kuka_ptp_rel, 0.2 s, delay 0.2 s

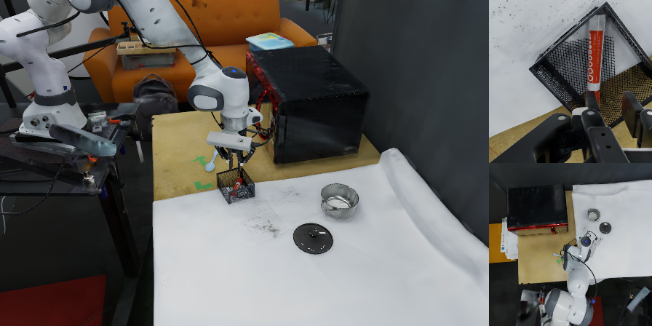R joints -20 47 7 -104 -8 151 -85, 616 -136 114, 0 1 -100, -97 25 1, 26. Camera 670 -1122 899, -2 79 -62, 100 2 0

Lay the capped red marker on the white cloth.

PTP_REL {A1 0.15, A2 2.33, A3 -0.20, A4 1.38, A5 -0.27, A6 0.96, A7 0.16}
GRIP(27.2)
